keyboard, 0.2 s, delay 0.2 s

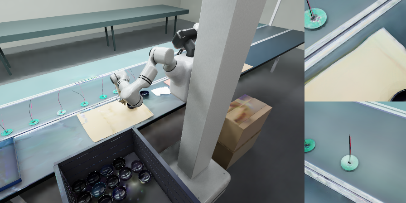R 188 601 1378, -46 87 20, 40 0 91, 13. L -183 751 967, 3 90 43, 100 0 -7, 25. Camera 790, 0 60 80, 100 0 0

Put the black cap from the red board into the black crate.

L> a1 s1 x25
